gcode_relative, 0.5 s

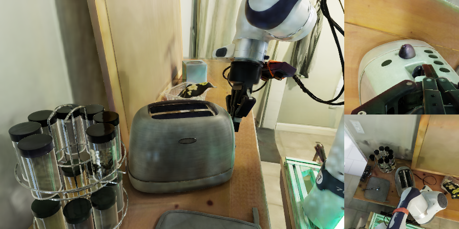R 278 -26 120, 5 40 -91, -42 84 35, 0. Camera 269 532 422, 27 -85 -44, -95 -30 -1

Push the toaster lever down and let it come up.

G91 G1 X21.5 Y8.9 Z79.7 A-1.3 B1.0 C-3.4 S0.0
